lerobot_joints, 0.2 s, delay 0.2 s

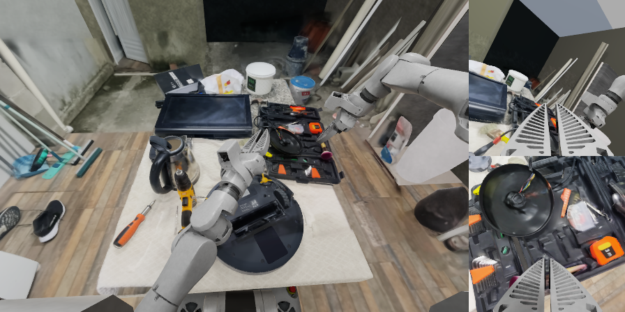R joints 22 -47 -83 -47 19 -22 69, 634 -361 81, 14 26 -96, 89 -46 0, 7. L joints 75 8 29 -119 -25 2 3, 512 -80 226, 89 -46 0, -40 -77 50, 15. Base. Head 0 49. Camera 46 25 650, 66 -1 -75, -1 -100 1
{"right_j1.pos": 22.4, "right_j2.pos": -46.8, "right_j3.pos": -82.8, "right_j4.pos": -47.5, "right_j5.pos": 19.5, "right_j6.pos": -21.9, "right_j7.pos": 68.6, "right_grip.pos": 6, "left_j1.pos": 74.6, "left_j2.pos": 7.9, "left_j3.pos": 28.6, "left_j4.pos": -119.1, "left_j5.pos": -24.8, "left_j6.pos": 2.3, "left_j7.pos": 3.3, "left_grip.pos": 13, "forward.pos": 0.0, "left.pos": 0.0, "turn_left.pos": 0.0, "pan.pos": 0.0, "tilt.pos": 49.4}

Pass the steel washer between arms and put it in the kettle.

{"right_j1.pos": 23.9, "right_j2.pos": -55.9, "right_j3.pos": -82.8, "right_j4.pos": -65.3, "right_j5.pos": 26.0, "right_j6.pos": -29.9, "right_j7.pos": 65.0, "right_grip.pos": 6, "left_j1.pos": 74.6, "left_j2.pos": 7.9, "left_j3.pos": 28.6, "left_j4.pos": -119.1, "left_j5.pos": -24.8, "left_j6.pos": 2.3, "left_j7.pos": 3.3, "left_grip.pos": 13, "forward.pos": 0.0, "left.pos": 0.0, "turn_left.pos": 0.0, "pan.pos": 0.0, "tilt.pos": 49.4}
